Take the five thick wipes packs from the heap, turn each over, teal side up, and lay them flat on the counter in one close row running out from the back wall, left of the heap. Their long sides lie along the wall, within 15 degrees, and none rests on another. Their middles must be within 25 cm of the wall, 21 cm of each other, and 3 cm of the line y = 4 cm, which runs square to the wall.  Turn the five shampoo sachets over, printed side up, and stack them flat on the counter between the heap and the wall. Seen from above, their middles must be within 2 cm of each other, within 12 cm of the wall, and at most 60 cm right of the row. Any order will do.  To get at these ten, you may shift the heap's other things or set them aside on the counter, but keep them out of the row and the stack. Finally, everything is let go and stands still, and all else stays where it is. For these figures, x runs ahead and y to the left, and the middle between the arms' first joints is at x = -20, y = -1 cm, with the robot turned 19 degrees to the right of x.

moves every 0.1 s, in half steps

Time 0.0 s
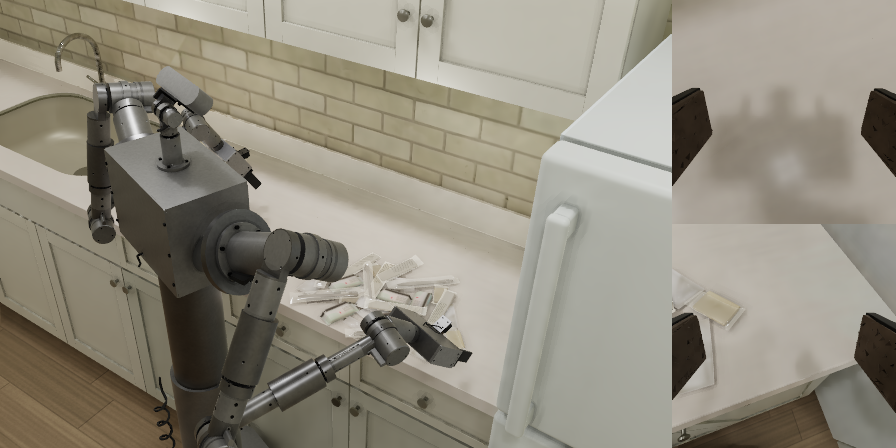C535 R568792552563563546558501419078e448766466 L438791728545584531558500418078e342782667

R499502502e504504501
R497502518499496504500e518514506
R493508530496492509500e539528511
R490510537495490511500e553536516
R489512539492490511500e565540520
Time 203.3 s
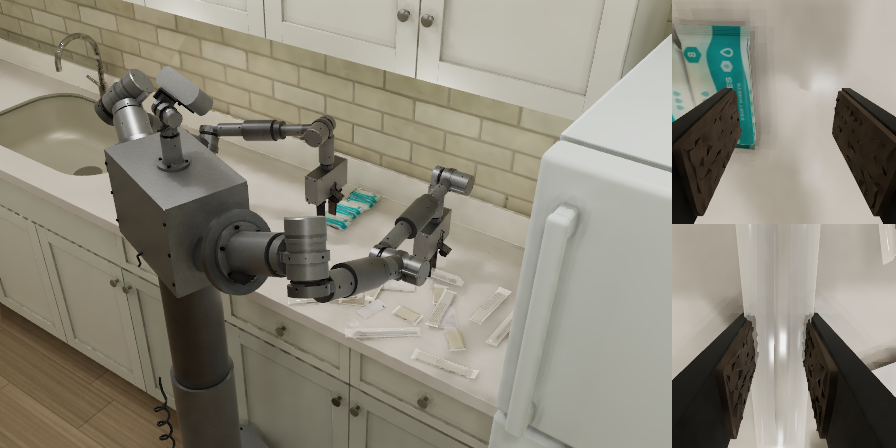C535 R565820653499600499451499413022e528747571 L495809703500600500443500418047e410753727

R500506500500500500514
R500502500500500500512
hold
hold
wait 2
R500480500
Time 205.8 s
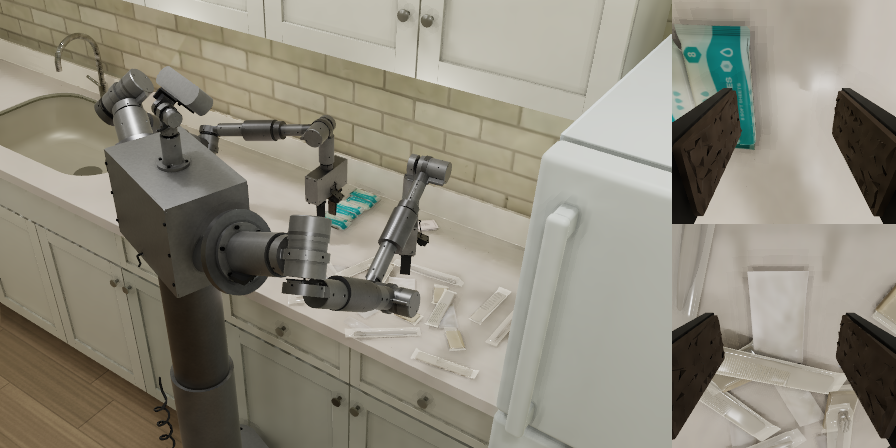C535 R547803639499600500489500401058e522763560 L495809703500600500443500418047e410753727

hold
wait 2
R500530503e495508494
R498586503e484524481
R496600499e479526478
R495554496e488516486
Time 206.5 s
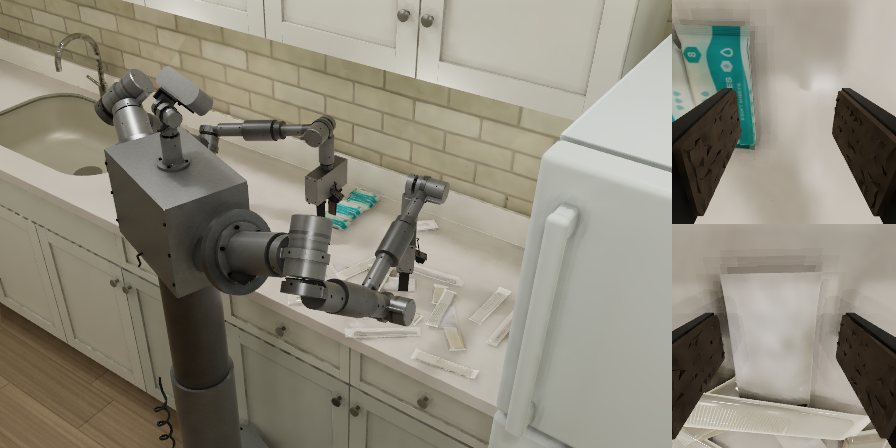C535 R547818638499600499489499401058e520766557 L495809703500600500443500418047e410753727

R497512498
hold
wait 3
R500502503
R501504506
R501504506
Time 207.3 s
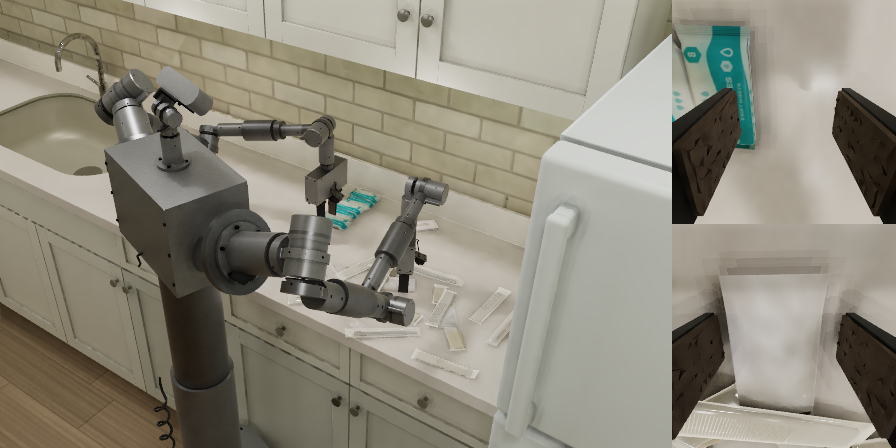C535 R547819639499600499489499401058e519766557 L495809703500600500443500418047e410753727

R500504503
R500506500
R500508500
R500506500
R500506500
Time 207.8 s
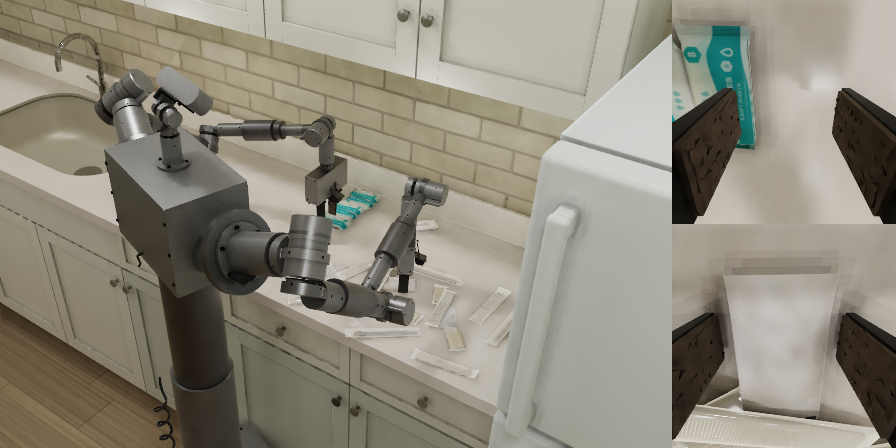C535 R547820640499600499489499401058e519766557 L495809703500600500443500418047e410753727

R500508500
R500508500
R500508500
R500506500
R500500500
R500500500
R500500500
R500498497
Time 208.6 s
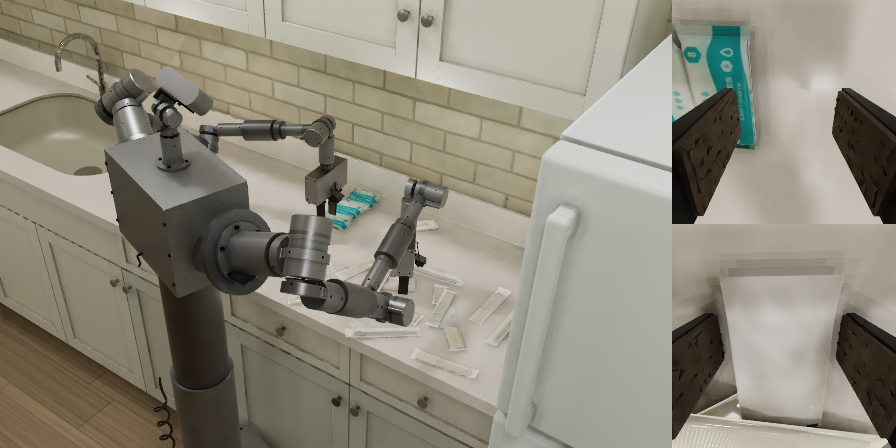C535 R547821640499600500489500401058e519766557 L495809703500600500443500418047e410753727

hold
hold
R500500500500500500495
R500500500500498500495
R500500500500498500493
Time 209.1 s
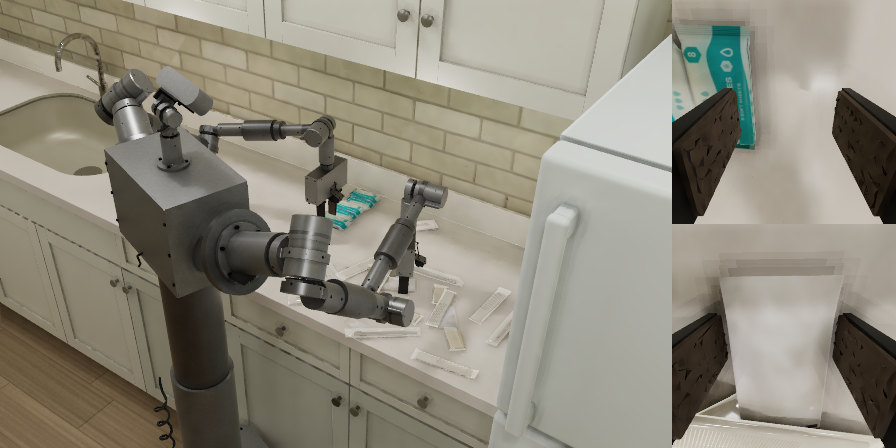C535 R547821640499600500490500401053e519766557 L495809703500600500443500418047e410753727

R500500500500500500493
R500500500500500500493
R500500500500500500493
R500500500500500500493
R500500500500500500495
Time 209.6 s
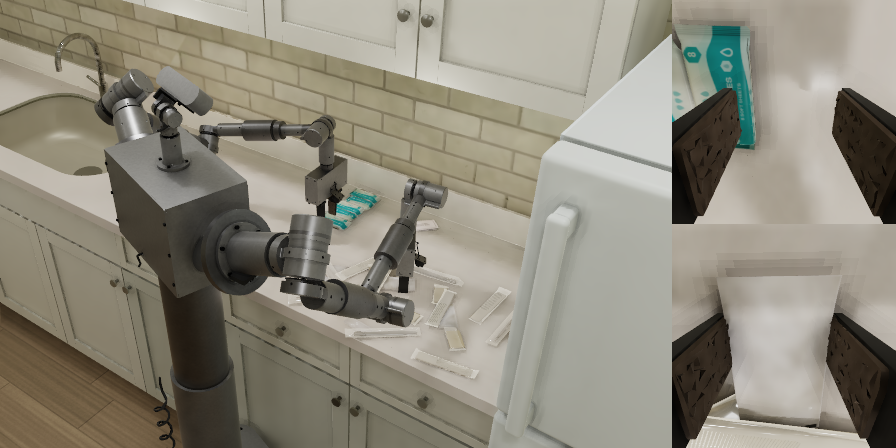C535 R547821640499600500490500401046e519766557 L495809703500600500443500418047e410753727

R500500500500500500495
R500500500500500500506
hold
hold
hold
hold
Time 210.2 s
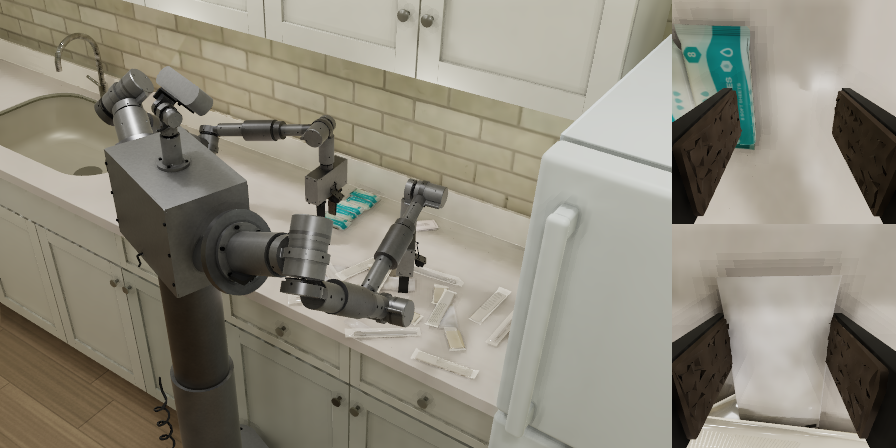C535 R547821640499600500490500401046e519766557 L495809703500600500443500418047e410753727

R508500499 L500500500501500498524
R516498499 L500500500500500500524
R518498498 L500500500500500500509
R520498497
R521498498
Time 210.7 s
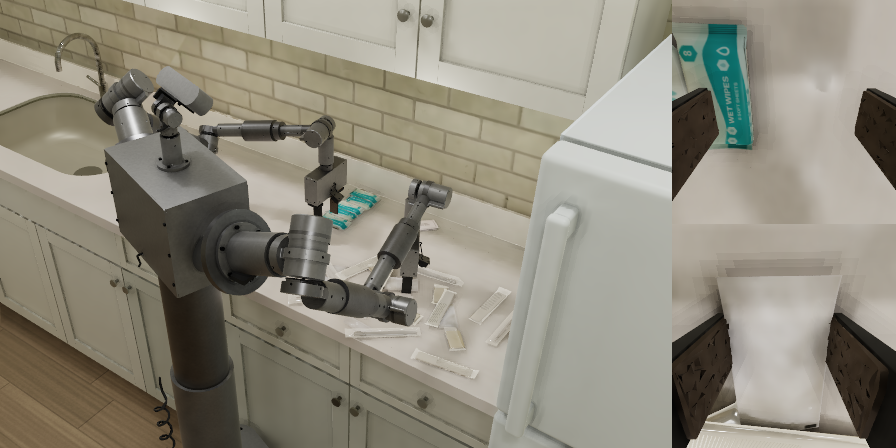C535 R550821639499600499491499400046e521765557 L495809703500600500443500418071e410754727

R521498498
R511488498
R503476500
R500480500
R502480501
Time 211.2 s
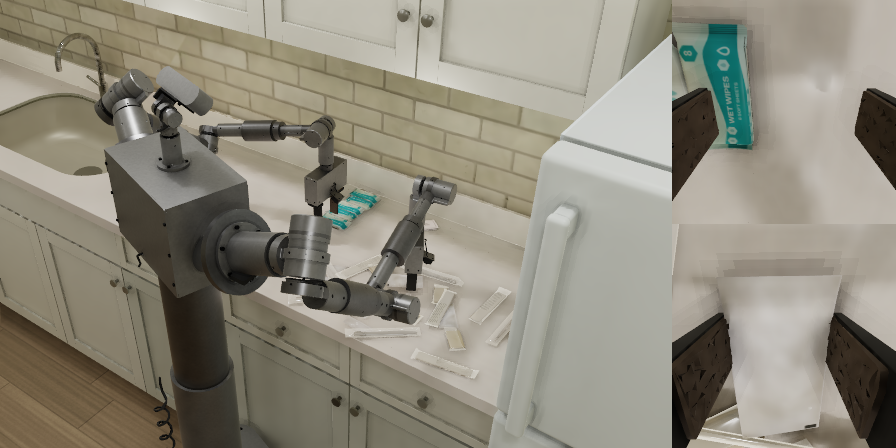C535 R552818639499600499490499400045e522764557 L495809703500600500443500418071e410754727

R502474501
R500470500
R500470500
R502480501
R502484504507496500500 L506494495492496497500
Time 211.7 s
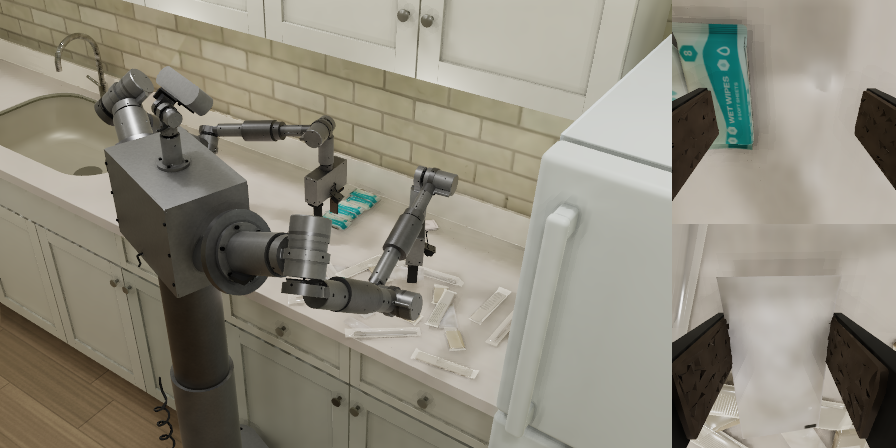C535 R552811639499600500491500400045e523763558 L495809703500600500443500418071e410754727

R503482507514492501500 L515486489485492494500
R505474511523488502500 L525476483475488490500
R507468515529486501500e488526469 L531470478471484486500
R507466515532484501500e488526469 L534468477468482487500
R508466513530484502500 L534468477468484487500
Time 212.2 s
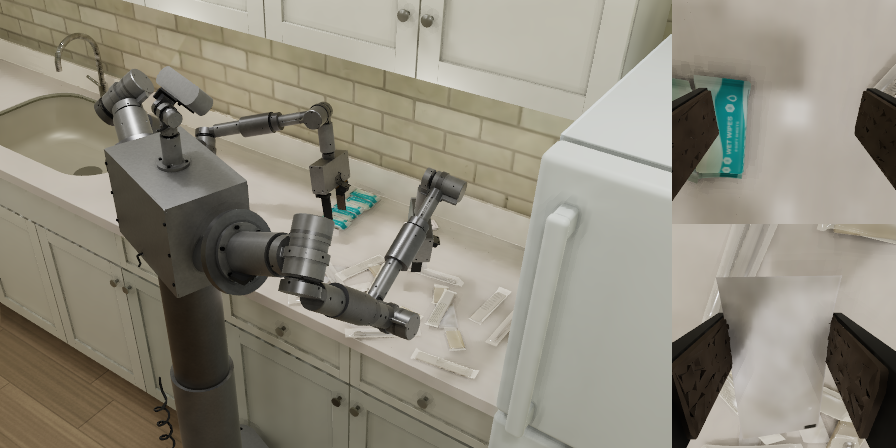C535 R554803643497597523503524403045e522768551 L502802698513596477453485413071e407756727

R505466514530484502500 L534468477469484485500
R507464515532486501500 L532468476468482487500
R507466515532484501500 L532468476466482485500
R507466515529484501500 L532468476466482485500
R505464514530484502500 L531468478468482487500
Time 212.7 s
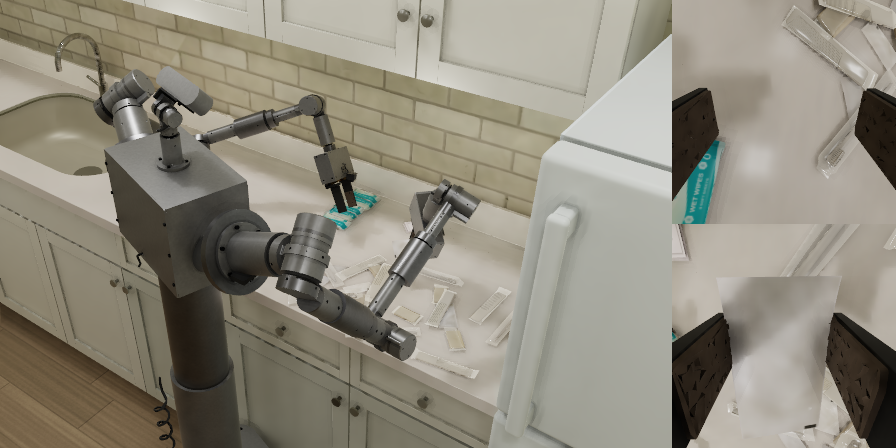C535 R555793647490587549517550415045e521773544 L511793692531583453463465414071e403761724

R505464514532484501500 L532468476468484487500
R505466514530486502500 L532468476468484487500
R504464515530484502500 L532468476468482487500
R504464515530484502500 L530468475468482487500
R502464514530484502500 L530468475468484487500
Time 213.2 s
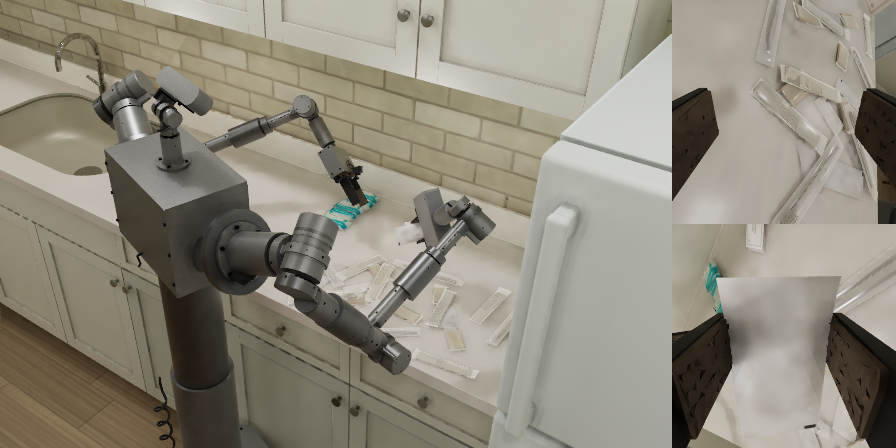C535 R556783651480569570528572437046e519775539 L520784686549561438471444422071e399768717

R502464514530484502500 L530468475466484485500
R504462515530484502500 L530468475466482485500
R503462517530484502500 L530468475468482487500
R501462516530484502500 L530468475468482487500
R501464516530484502500 L530468475468484487500
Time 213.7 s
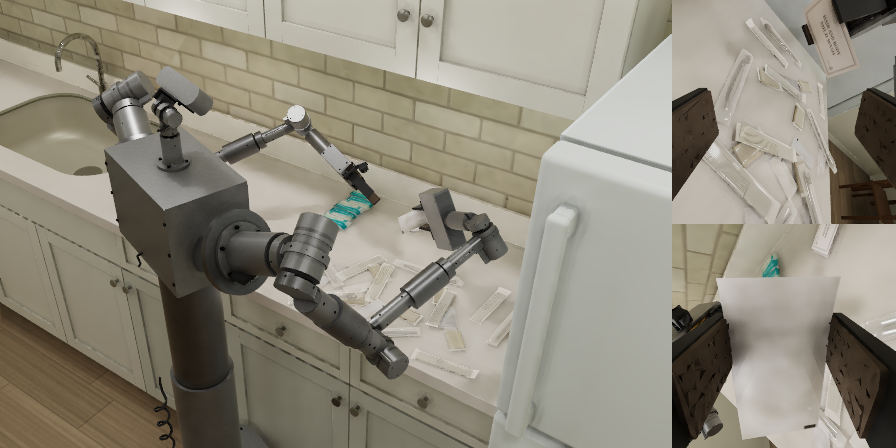C535 R557774655467547582535587465046e519775539 L528776679566534432473427437071e396776705

R501462516530484502500 L529468474468484487500
R499462514530484502500 L529466474468482487500
R498460516530484502500 L529468474468482487500
R497460515530484502500 L529468474467484484500
R497460515532484503500 L527468473466484485500
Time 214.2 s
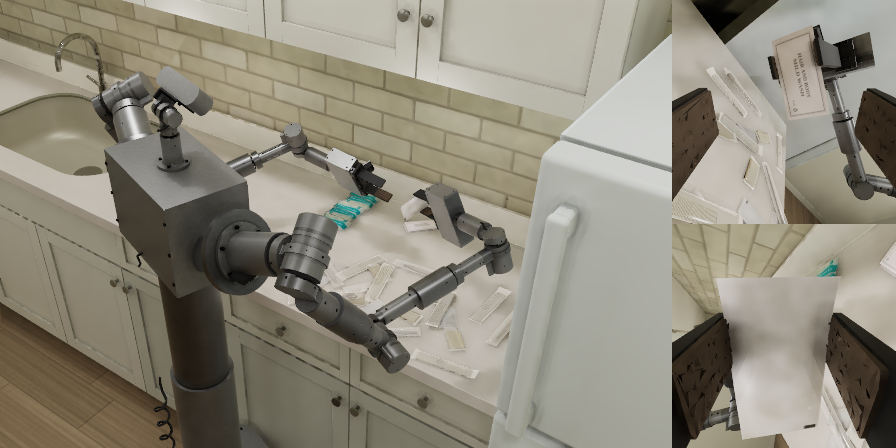C535 R557764659454522586537593496046e521772543 L536766672578504438470415457071e394782688

R495462514532484503500 L526464472468482487500
R492460514530484502500 L526466472468482487500
R493464513526486502500 L523472472471486489500
R495470511523488502500 L518476476475488490500e494504461
R489474519513494499500 L517478473486494492500e495500494
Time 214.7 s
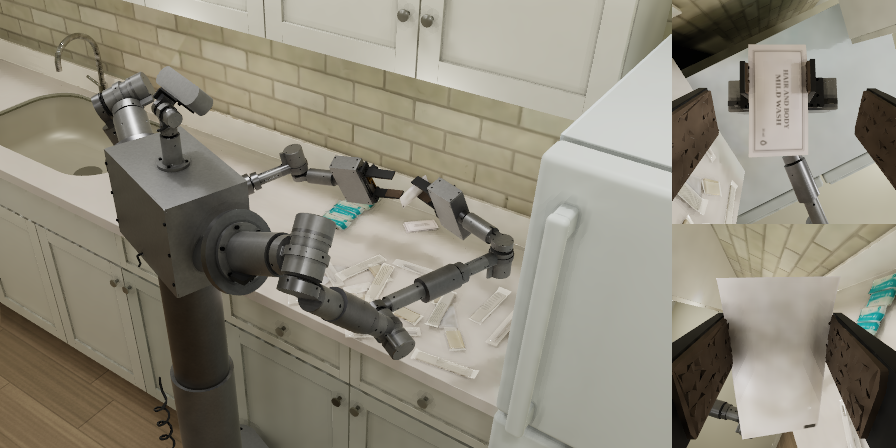C535 R555756663443501582535591523046e524768549 L542758665585481451465410475071e393785672

R481474526 L518482471
R482478524 L518482476
R485484521 L515482479
R492490511 L508490489500500500495e499498522
R496496505 L501496496500500500495e494500523
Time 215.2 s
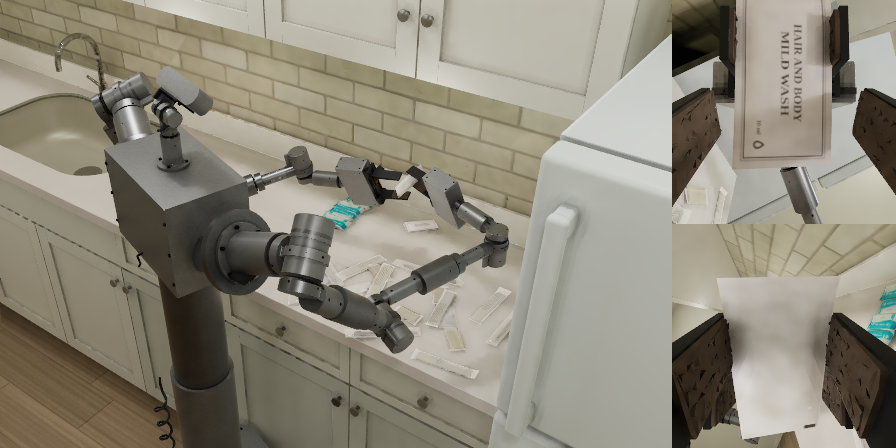C535 R552751667443500582535591524046e523767552 L546754659585480451464410476068e395784674

L499502502502500501493
L500502503502500501493
L500500500500500500493
L500500500500500500493
L500500500500500500493
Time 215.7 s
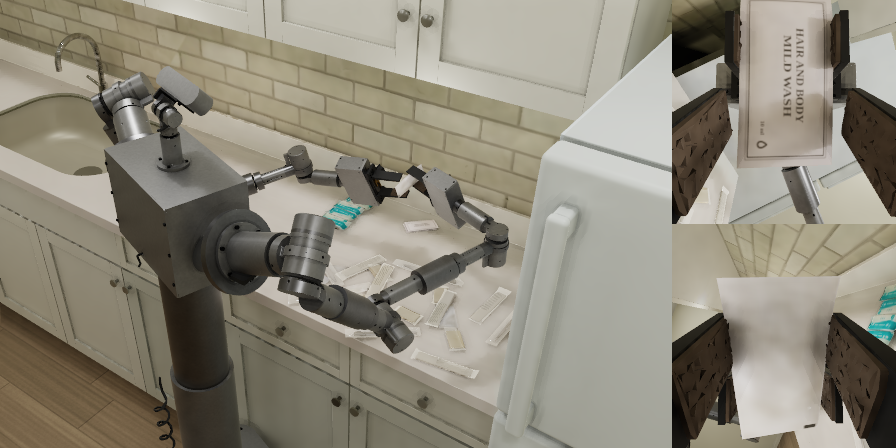C535 R552751667443500582535591524046e523767552 L546755660585480451465410476055e394784675

L500500500500500500493
L500500500500500500493
L500500500500500500493
L500500500500500500493
L500500500500500500493
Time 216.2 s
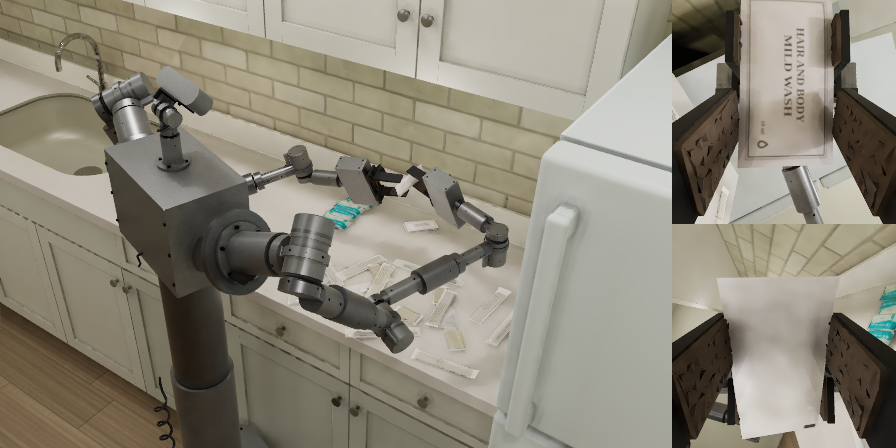C535 R552751667443500582535591524046e523767552 L546755660585480451465410475047e394784675

L500500500500500500495
L500500500500500500495
L500500500500500500506
hold
hold
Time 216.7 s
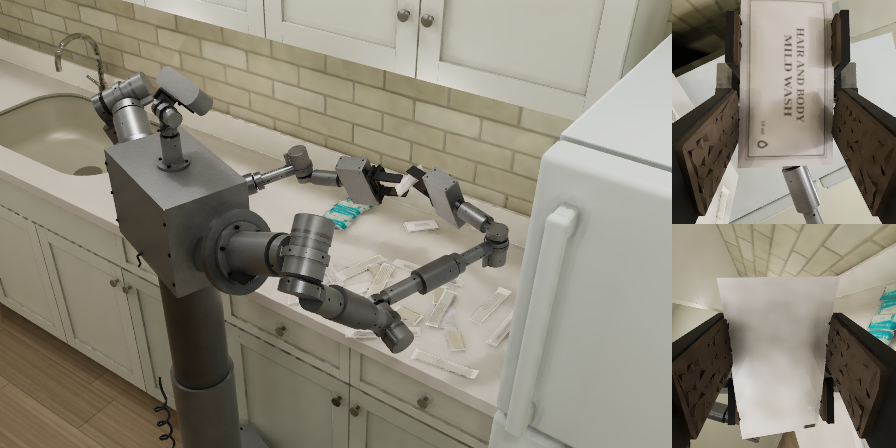C535 R552751667443500582535591524046e523767552 L546755660585480451465410476046e394784675

hold
R500500500500500500514
R500500500500500500513
R500500500500498500505
hold
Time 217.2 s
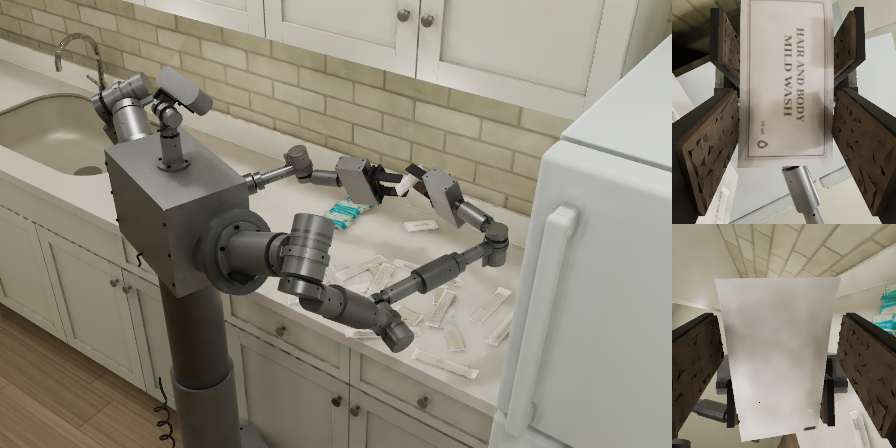C535 R552751667443500582534591524059e524766552 L546755660585480451465410476046e394784675

hold
hold
R518480471
R538460444
R549448436
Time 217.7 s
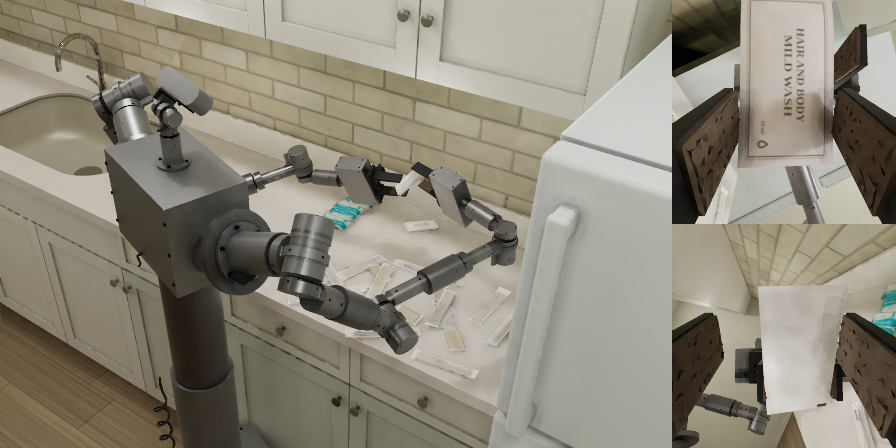C535 R556746661442500582535591524059e526766550 L546754660585480451465410475046e394784675

R547450435
R547452435500502500495
R547452435500502500495
R527472463500500500493
R508492489500500500493
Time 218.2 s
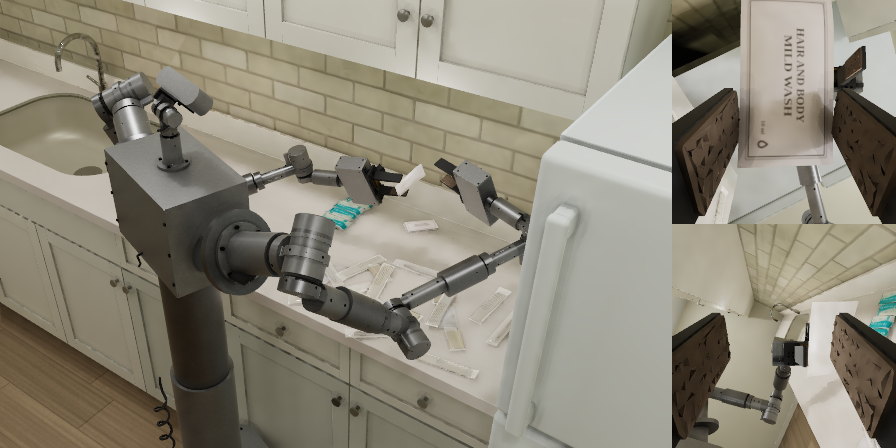C535 R566735647444500583535591524051e533764546 L546754660585480451465410476046e394784675

R501500498500500500493
R500500500500498500493
R500500500500498500495
hold
hold
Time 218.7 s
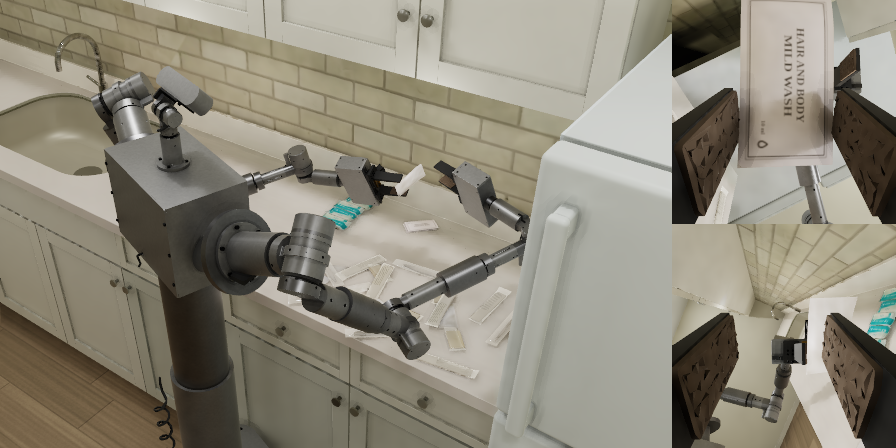C535 R566736647443500582534591524043e533765546 L546754660585480451465410476046e395784676

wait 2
L504506491503502502500e505498504
L511524464511510508500e517494517
L519548437525520513500e534486535
L525574422539528521500e555476550
L526602427552532528500e569464562
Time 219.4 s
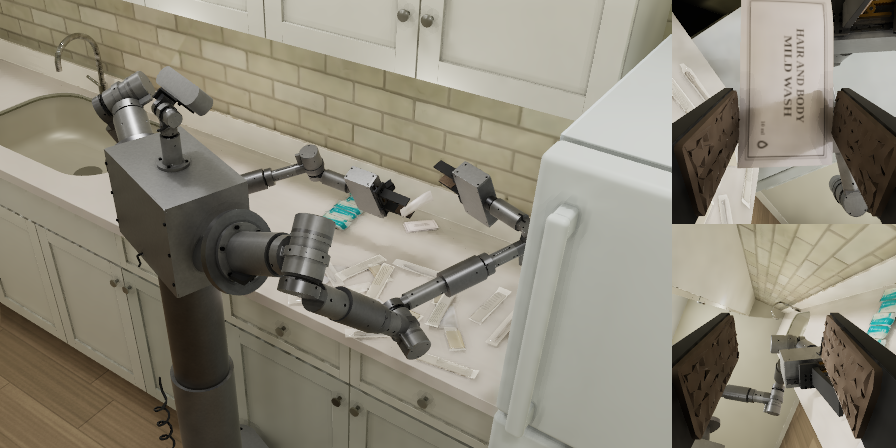C535 R566736647443500582534591524043e533764546 L550768647577504436472412461046e402780683

L524622456563528533500e578454569
L525636503571522539500e583442570
L524632559577512541500e587430568
L526612618581502539500e582422564
L528578666580492533500e577416558
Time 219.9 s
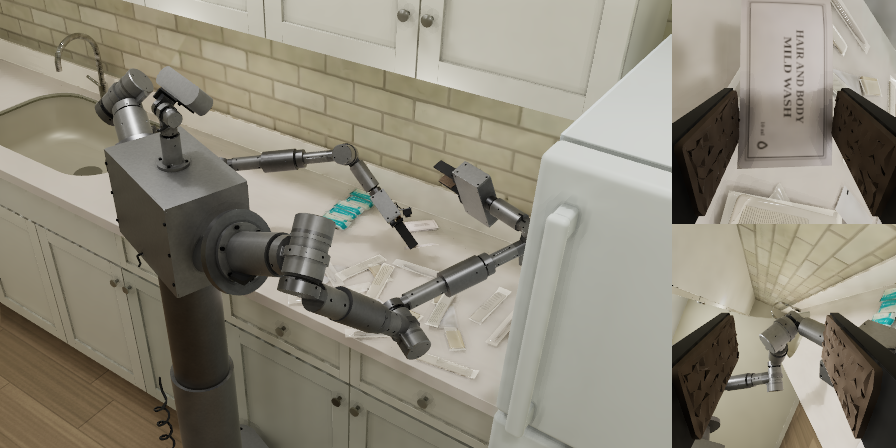C535 R566736647443500582534591524043e533764546 L555802660556569454493448415046e423764700

L528538696576482528500e567416551
L525502704569476520500e557420541
L521472683558476515500e547430531
L514462644545480510500e535444520
L508468585526488504500e519466511
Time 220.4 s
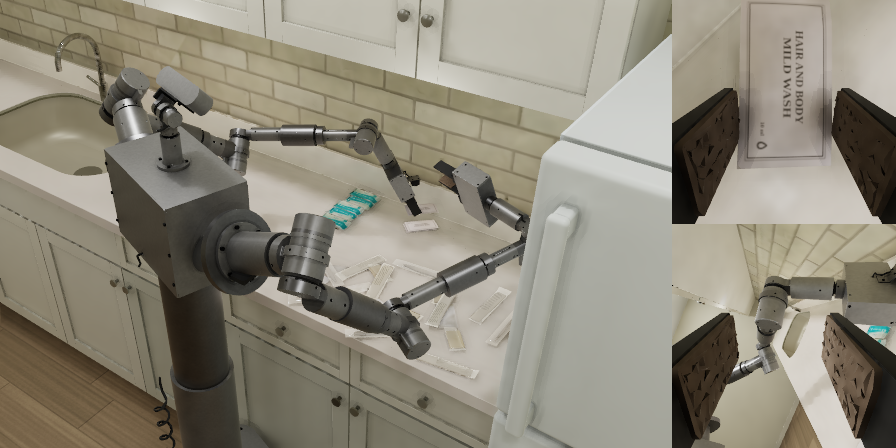C535 R566736647443500582534591524043e533764546 L560800705547588506516498401046e435747709

L504486532509496501500e506488505
L501496506
hold
hold
hold
L502534501e497510493
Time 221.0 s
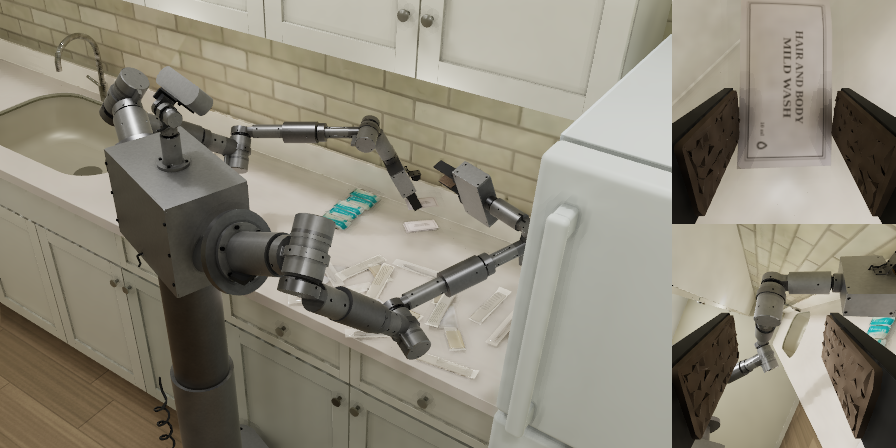C535 R566736647443500582534591524043e533764546 L561800708547588509518500402046e436746709

L502594501e492526480
L496608499e489530477
L494560498e494516488
L497516498
hold
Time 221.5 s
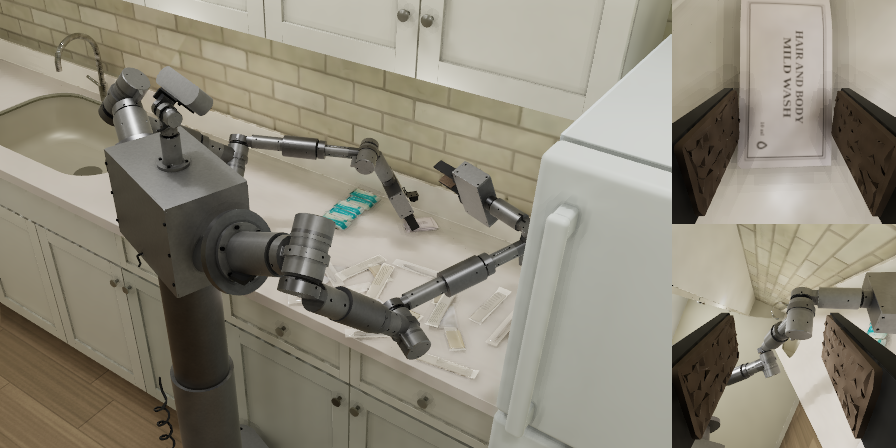C535 R566736647443500582534591524043e533764546 L560816707545589508518500402046e434750705

hold
hold
L502504501
L500508500
L500508500
L499508502
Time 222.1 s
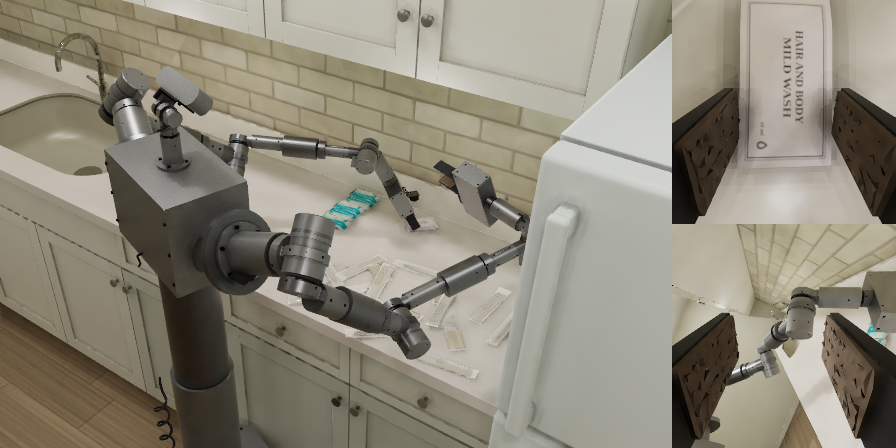C535 R566736647443500582534591524043e533764546 L560816708546588508518500402046e434750705

L500504500500500500514
L500500500500500500509
hold
hold
hold
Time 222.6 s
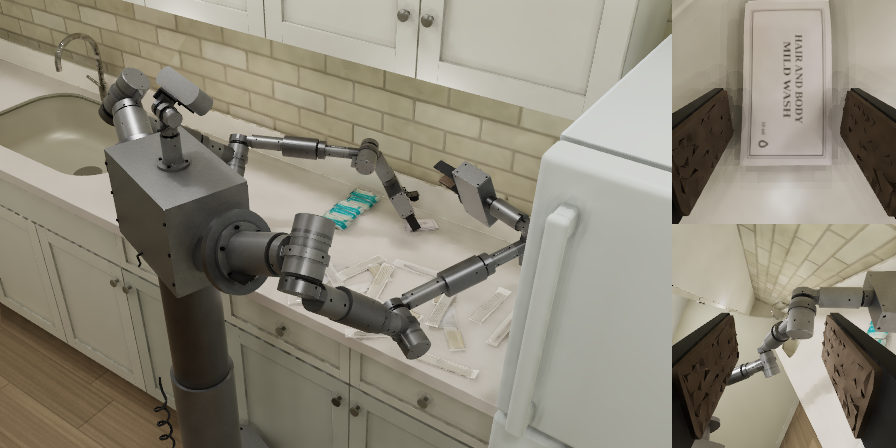C535 R566736647443500582534591524043e533764546 L560816708546588508518500402055e434750706

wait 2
L500480500
L500460500
L500450500
L502442501
L502464501
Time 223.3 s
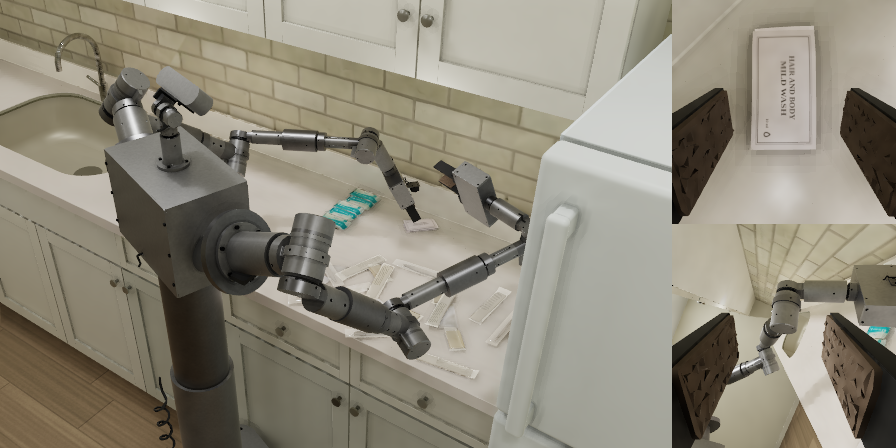C535 R566736647443500582534591524043e533764546 L560806707546588509517501401055e435748707

L502488501
hold
hold
hold
R493510503495500496500e500502497
R475540504482496487500e505502494
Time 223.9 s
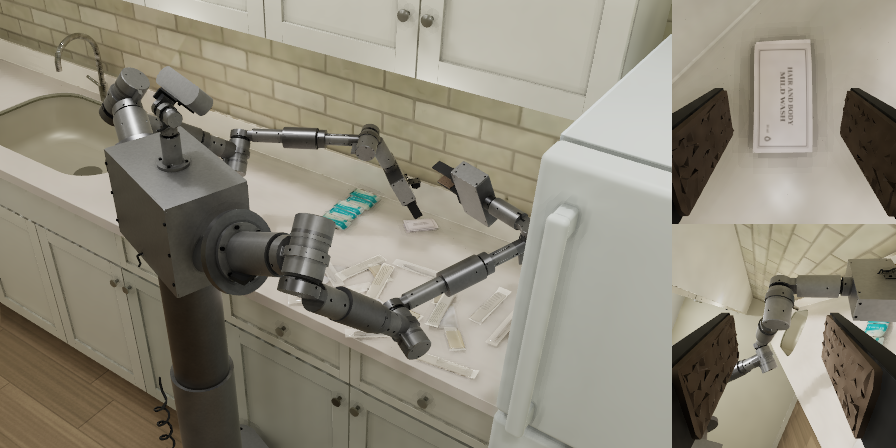C535 R564737647442504581536591522043e534765545 L561805707547588509517501401055e435747708

R455582504463490473500e511500488
R447620494447486461500e519498484
R454648474435486453500e524498478
R474666451428488446500e524500473
R498670427425492440500e527498470
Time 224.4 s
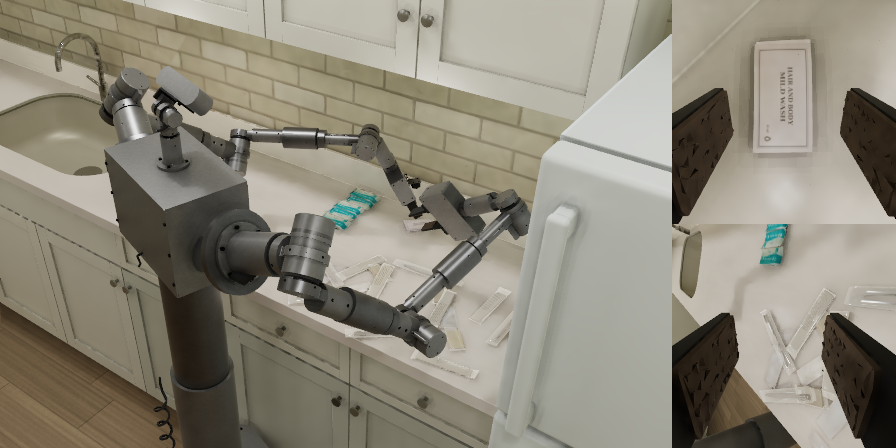C535 R554774640449566555570569481043e538764540 L561805707547588509517501401055e435747708

R524656406424498438500e526498467
R544632391430500440500e526498467
R556602392439502444500e525496469
R558572403450504449500e523496472
R548544424464502461500e516496477
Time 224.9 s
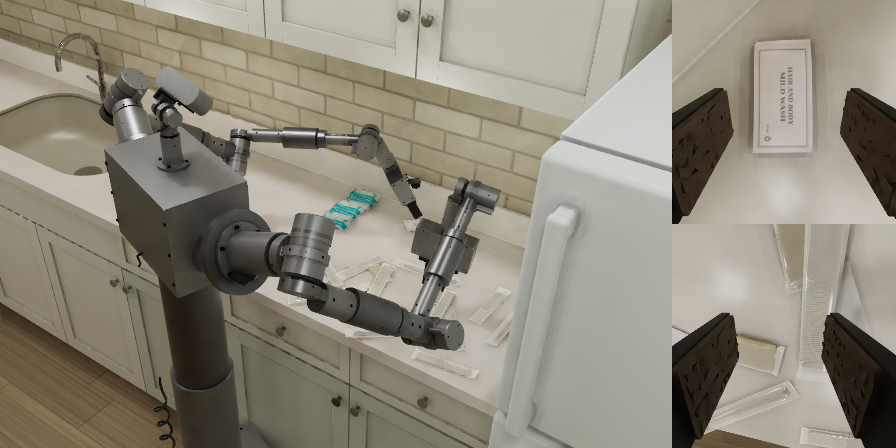C535 R565802615492599506590510457043e544764533 L561805707547588509517501401055e435747708

R530522455479502478500e509498487
R513508482491502491500e504498495
R504500495
hold
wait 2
R502528501e493508493
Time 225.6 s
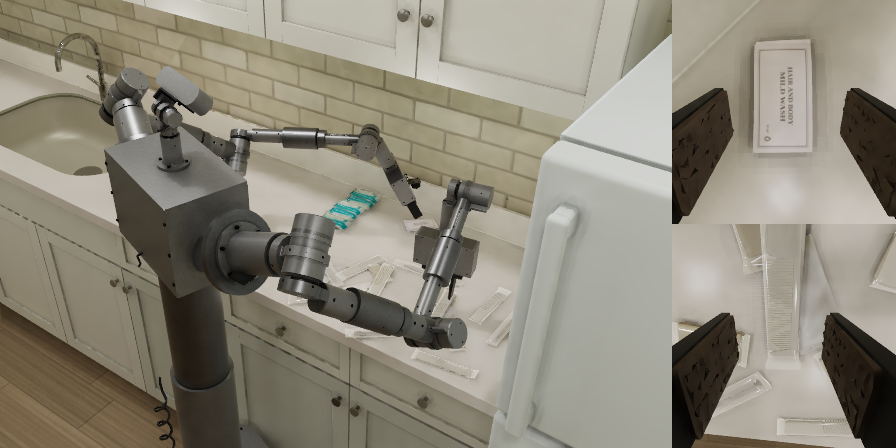C535 R568804611499600500590501456043e545764531 L561805707547588509517501401055e435747708

R504580501500496500500e482522480
R505592496e479524478
R501550496e488514486
R500512497
hold
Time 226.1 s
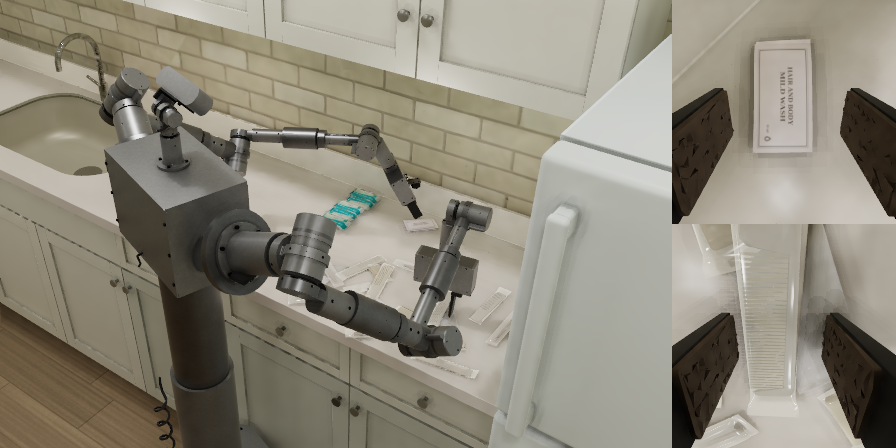C535 R569817610499600499591500458043e543767528 L561805707547588509517501401055e435747708

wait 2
R498502503
R495504504
R495502504
R497504500
R500506500
R500508500
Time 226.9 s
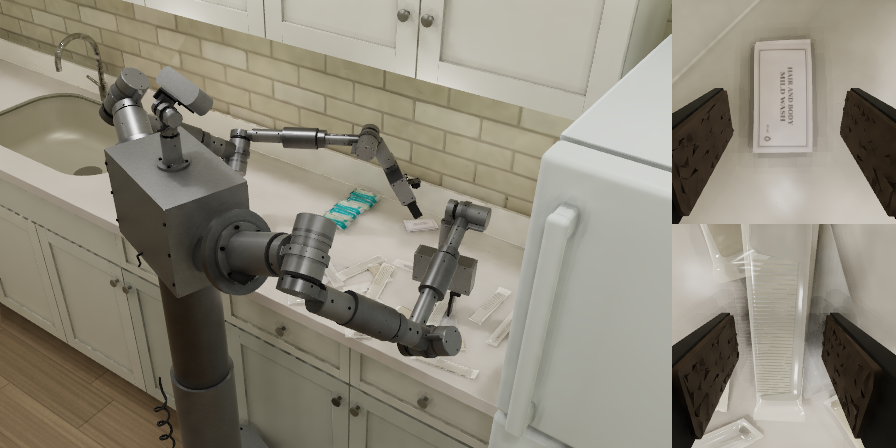C535 R568818611499600500591501458043e542767528 L561805707547588509517501401055e435747708

R500508500
R500508500
R500508500
R500508500
R500508500
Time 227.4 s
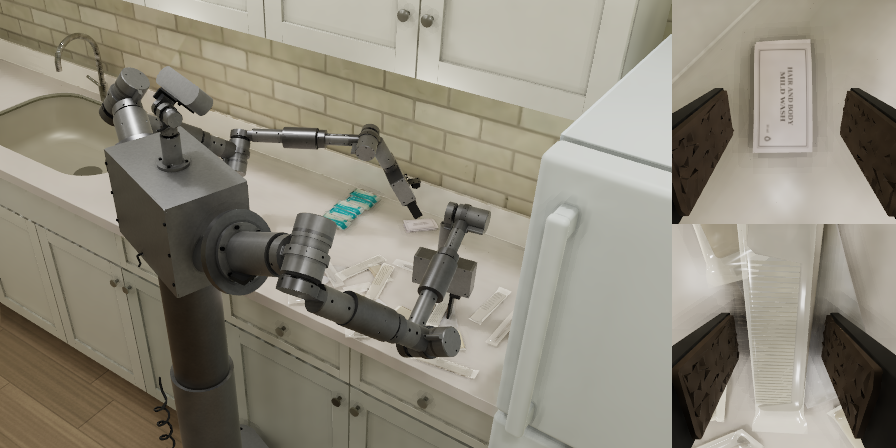C535 R568819611499600500590501457043e542767528 L561805707547588509517501401055e435747708

R500508500
R500500500
R500500500
R500500500
R500498500
R501496498
R501498498
R498498499
hold
R500500500500500500495
R500500500500500500495
R500500500500500500493
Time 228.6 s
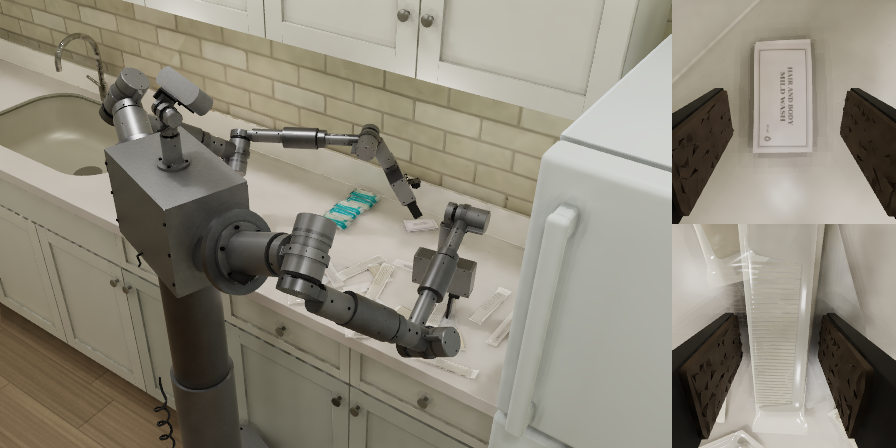C535 R568819611499600500591500458037e542767528 L561805707547588509517501401055e435747708

R500500500500500500493
R500500500500500500493
R500500500500500500493
R500500500500500500493
R500500500500500500493
